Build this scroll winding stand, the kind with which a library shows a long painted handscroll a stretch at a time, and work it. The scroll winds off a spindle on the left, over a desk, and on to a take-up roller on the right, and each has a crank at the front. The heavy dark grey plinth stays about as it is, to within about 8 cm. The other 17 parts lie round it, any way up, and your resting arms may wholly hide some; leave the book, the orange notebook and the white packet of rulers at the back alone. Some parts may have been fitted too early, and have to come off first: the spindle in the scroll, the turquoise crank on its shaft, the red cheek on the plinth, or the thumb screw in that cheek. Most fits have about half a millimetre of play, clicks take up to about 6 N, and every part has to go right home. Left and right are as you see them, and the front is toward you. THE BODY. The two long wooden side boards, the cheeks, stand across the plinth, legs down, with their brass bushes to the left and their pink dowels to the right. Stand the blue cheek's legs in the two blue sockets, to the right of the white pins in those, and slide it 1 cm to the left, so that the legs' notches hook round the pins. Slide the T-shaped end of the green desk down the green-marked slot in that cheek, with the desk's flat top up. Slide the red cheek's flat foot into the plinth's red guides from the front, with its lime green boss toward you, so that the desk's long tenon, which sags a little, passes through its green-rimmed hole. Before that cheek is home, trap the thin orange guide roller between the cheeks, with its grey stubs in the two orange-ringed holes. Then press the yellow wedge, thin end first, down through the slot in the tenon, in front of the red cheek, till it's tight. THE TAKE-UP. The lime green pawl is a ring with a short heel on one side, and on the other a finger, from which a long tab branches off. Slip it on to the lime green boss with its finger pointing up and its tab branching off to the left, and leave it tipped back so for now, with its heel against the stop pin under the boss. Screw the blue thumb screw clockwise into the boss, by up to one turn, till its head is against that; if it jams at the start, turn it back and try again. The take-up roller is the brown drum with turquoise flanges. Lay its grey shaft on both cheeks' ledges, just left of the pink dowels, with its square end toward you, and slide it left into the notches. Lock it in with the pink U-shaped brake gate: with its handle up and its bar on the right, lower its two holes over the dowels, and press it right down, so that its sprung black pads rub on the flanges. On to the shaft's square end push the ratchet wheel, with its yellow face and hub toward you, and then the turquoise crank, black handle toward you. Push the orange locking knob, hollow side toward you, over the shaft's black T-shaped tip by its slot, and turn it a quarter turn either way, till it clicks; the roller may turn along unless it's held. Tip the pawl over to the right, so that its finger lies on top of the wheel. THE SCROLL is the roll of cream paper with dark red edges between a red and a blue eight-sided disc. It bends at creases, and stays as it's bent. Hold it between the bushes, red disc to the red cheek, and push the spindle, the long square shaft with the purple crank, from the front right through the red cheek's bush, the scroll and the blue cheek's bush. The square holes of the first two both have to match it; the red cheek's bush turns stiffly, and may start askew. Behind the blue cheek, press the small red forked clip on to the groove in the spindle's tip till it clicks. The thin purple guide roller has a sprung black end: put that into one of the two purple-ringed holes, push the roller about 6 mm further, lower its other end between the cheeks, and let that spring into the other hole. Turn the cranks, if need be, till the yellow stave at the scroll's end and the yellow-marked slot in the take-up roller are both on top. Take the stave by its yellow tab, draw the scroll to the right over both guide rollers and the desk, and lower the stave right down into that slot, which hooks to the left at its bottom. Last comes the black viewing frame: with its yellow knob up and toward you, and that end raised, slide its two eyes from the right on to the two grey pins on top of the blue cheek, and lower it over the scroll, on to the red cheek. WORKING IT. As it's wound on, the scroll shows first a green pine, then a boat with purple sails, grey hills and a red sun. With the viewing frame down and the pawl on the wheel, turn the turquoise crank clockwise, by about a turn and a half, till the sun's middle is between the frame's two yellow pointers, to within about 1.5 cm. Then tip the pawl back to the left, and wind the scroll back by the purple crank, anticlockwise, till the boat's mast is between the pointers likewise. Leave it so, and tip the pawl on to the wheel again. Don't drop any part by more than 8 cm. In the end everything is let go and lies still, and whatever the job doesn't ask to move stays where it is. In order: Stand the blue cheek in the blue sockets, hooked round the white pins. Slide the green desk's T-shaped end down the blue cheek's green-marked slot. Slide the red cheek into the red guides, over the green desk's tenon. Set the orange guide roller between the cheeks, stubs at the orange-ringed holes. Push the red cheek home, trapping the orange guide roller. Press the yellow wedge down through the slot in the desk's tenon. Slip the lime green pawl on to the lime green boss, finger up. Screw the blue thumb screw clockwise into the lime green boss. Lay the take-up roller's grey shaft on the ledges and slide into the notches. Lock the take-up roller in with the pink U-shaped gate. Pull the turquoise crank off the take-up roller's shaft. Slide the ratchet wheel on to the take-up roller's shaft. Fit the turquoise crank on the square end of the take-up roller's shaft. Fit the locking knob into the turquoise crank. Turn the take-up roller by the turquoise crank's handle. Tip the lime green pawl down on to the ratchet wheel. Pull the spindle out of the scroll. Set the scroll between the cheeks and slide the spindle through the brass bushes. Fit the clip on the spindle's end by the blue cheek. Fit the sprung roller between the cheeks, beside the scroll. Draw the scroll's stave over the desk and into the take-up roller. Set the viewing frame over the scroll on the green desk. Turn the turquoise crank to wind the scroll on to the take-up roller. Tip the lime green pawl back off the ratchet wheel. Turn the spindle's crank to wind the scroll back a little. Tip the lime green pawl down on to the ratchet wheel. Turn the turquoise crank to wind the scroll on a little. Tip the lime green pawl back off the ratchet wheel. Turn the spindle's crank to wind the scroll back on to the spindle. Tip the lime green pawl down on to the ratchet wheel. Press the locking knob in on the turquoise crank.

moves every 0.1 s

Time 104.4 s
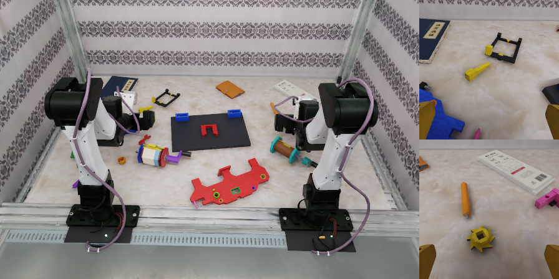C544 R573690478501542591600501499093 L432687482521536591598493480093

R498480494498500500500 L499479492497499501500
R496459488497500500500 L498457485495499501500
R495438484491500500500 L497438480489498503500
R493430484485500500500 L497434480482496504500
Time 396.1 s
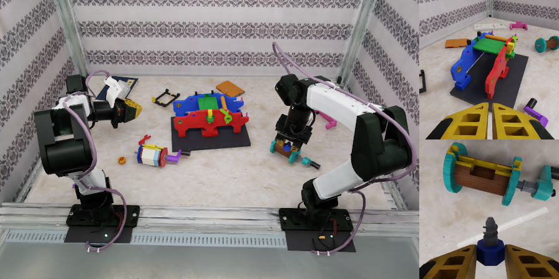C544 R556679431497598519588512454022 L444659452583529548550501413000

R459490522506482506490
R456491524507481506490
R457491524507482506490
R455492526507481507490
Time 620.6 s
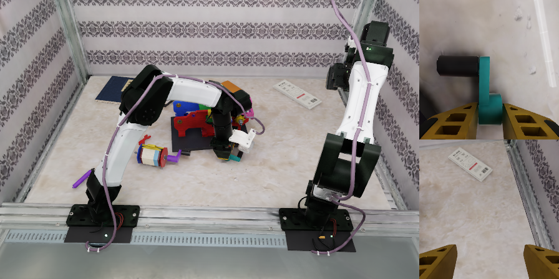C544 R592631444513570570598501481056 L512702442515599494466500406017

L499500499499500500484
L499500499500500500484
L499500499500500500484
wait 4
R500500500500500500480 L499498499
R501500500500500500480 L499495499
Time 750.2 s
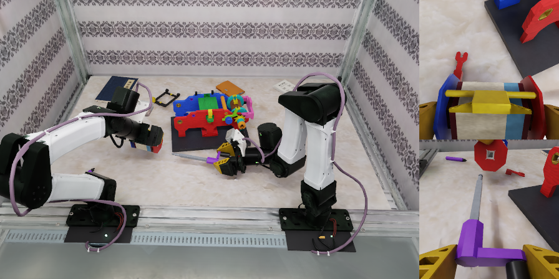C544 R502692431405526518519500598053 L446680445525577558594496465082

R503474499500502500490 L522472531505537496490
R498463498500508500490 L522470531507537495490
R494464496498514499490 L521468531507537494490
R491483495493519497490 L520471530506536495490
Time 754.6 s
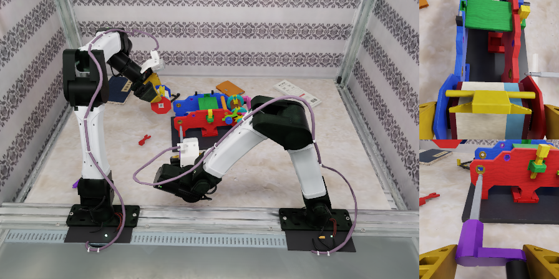C544 R481685427488528595599498513053 L456663478570572499511488401082

hold
R498499500
R498498500
R498499500
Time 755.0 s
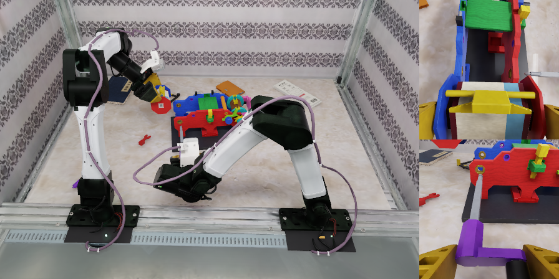C544 R481685427488528595599499513053 L456663478570572499511488401082

R498499500
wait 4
R499500503
R499500506
R499500507
R498501507
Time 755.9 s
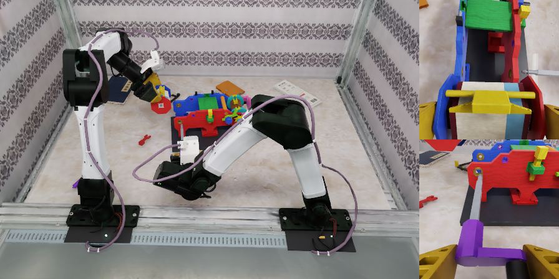C544 R481684429489528595599499512053 L456663478570572499511488401082

R497501507499498501490
R497502506
R498503504
R499504501499497499490
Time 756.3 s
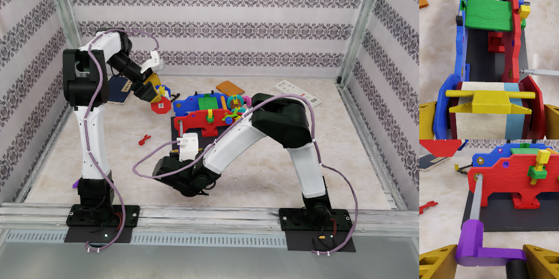C544 R480684431489527596599501511053 L456663478570572499511488401082

R500505499499497499490
R500505498498497499490
R501505498498497499490
R501505498498498499490
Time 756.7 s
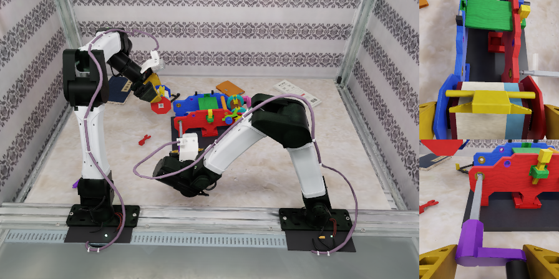C544 R481684431488527595599500512053 L456663478570572499511488401082

R501504499
R499500499
hold
hold
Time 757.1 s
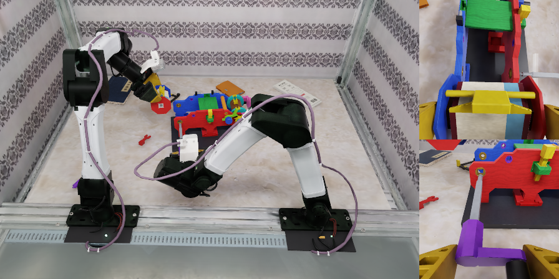C544 R480685431487529595599499513053 L456663478570572500511488401082

hold
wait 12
R500497500
R499496500501500501490
R499497500
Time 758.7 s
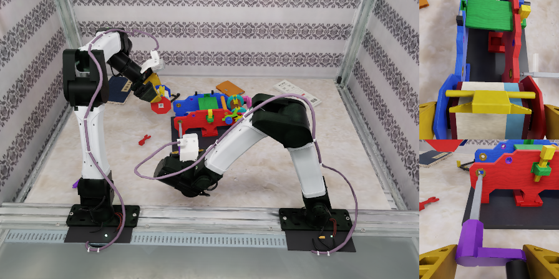C544 R480685431487529595599500513053 L456663478570572500511488401082

R499498500
hold
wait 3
R500498502
R500498504501500499490
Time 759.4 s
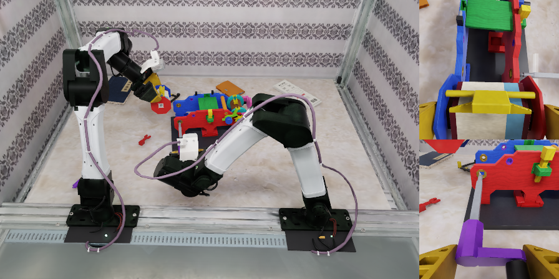C544 R480684431487528595599501514053 L456663478570572500511488401082

R500499505
R500499505
R501501505
R501503505502500499490
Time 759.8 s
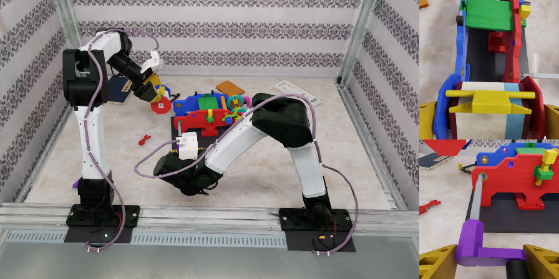C544 R480684432487527595599500514053 L456663478570572500511488401082

R502503504501499499490
R503501504500499499490
R501499503498500500490
R499497502
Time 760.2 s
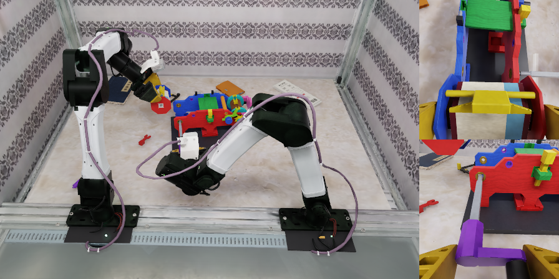C544 R481684433486527595599499514053 L456663478570572500511488401082

R497498501498501500490
R496500500499502501490
R496500501
R498500501500500501490
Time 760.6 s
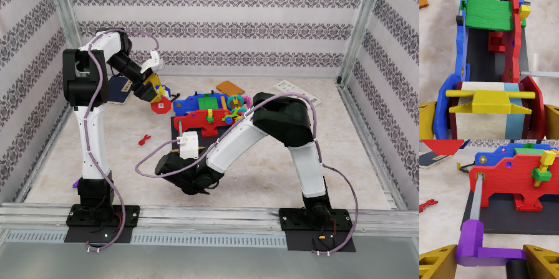C544 R480684433487528595599499514053 L456663478570572500511488401082

R498501501
R498501501
R498501501
R498501501
R498501501
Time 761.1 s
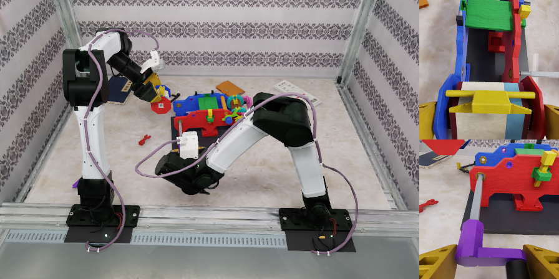C544 R480684433487528595599498514053 L456663478570572500511488401082

R498501501
hold
hold
hold
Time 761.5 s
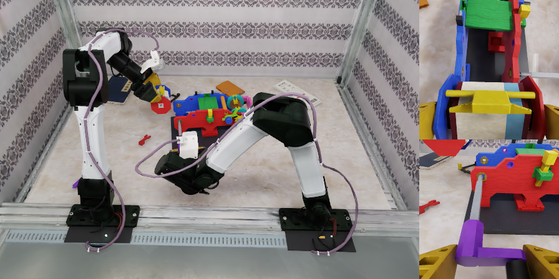C544 R480684433486528595599500514053 L456663478570572500511488401082

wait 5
R500501502499501500490
R500501504
R500501504
R499501502
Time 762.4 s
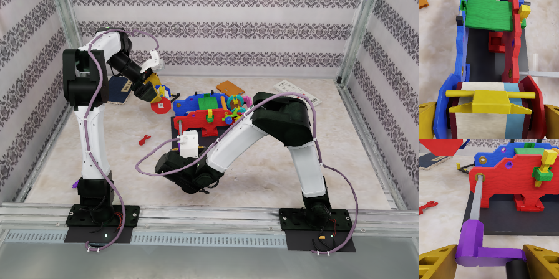C544 R480684434487528595599500514053 L456663478570572500512488401082

R499500500
hold
hold
L511497506500497501490
L520495511500495501490
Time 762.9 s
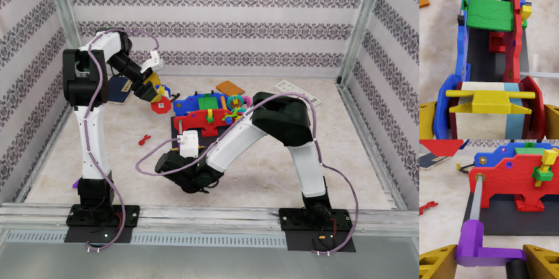C544 R480684434487528595599500513053 L456663479569572501514488402082

L522494513501495501490
L525496509501497501490
L523499506
L521500505499498502490
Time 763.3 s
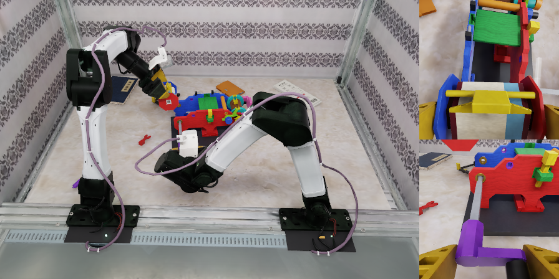C544 R480684434487528595599500513053 L462662481569573503517488402082

L516500504
L514500501500501501490
L512502499
L512503497500503500490
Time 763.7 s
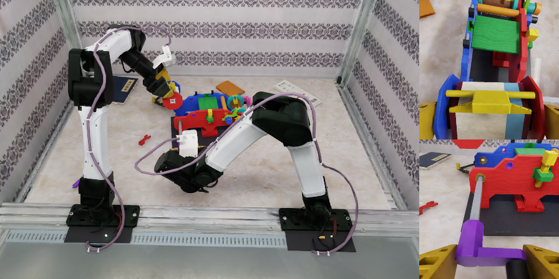C544 R480684434487528595599500513053 L465661481568573503518487402082

L513502496500504500490
L514502496501505499490
L514501495501505499490
L512501497501504499490
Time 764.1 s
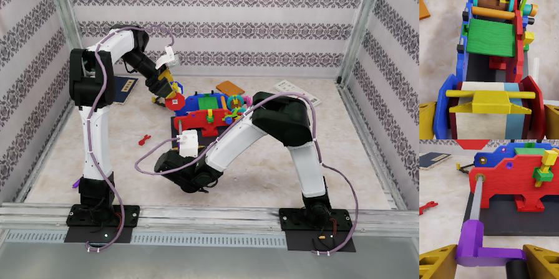C544 R480684434487528595599500513053 L467661480568573501515487402082

L509501498500504499490
L507501499500503499490
L507501499
L507503498
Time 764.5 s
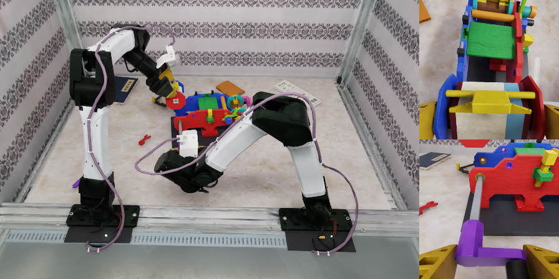C544 R480684434487528595599500513053 L468660480568573502515488402082

L507504498
L506504499
L505503499
L503502500
